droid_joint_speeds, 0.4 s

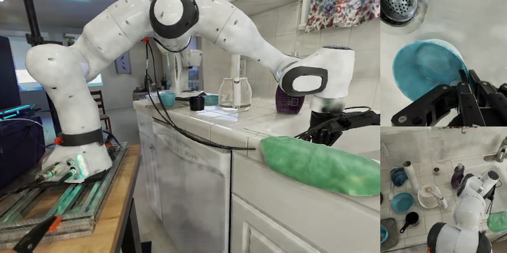R joints -3 58 -11 -68 25 130 -109, 778 -100 84, 14 16 -98, -99 6 -13, 4. Camera 271 -621 375, 12 95 -28, 99 -14 -4

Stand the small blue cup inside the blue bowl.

[0.04, -0.39, -0.08, -0.36, 0.02, 0.01, 0.13, 1.00]
